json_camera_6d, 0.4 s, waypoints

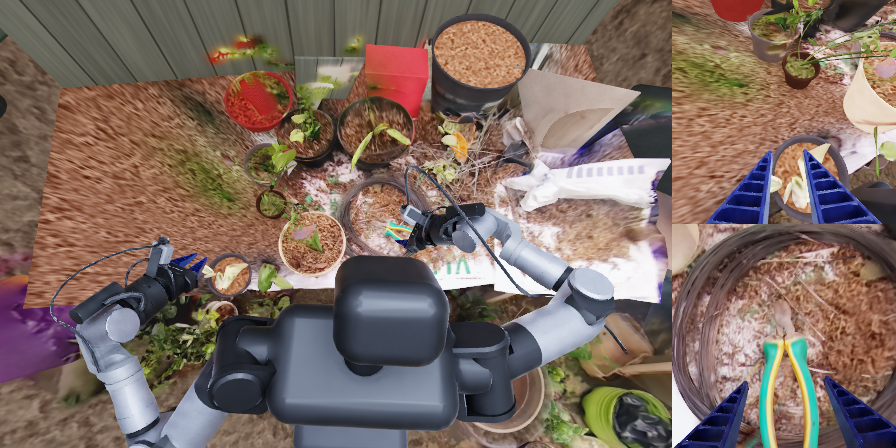R 208 22 1165, -56 1 83, 46 -83 32, 72. L -357 87 971, 37 -47 80, 92 31 -24, 30. Camera 1157, 0 -32 -95
{"right": {"position": [0.208, 0.022, 1.165], "rotation": [-0.690, -0.557, -0.462, 0.456, -0.831, 0.319], "gripper": 0.072}, "left": {"position": [-0.357, 0.087, 0.971], "rotation": [0.138, -0.827, -0.545, 0.919, 0.312, -0.241], "gripper": 0.030}}

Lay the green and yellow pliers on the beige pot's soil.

{"right": {"position": [0.202, 0.027, 1.189], "rotation": [-0.693, -0.557, -0.458, 0.454, -0.830, 0.322], "gripper": 0.068}, "left": {"position": [-0.357, 0.087, 0.971], "rotation": [0.138, -0.827, -0.544, 0.919, 0.312, -0.241], "gripper": 0.030}}
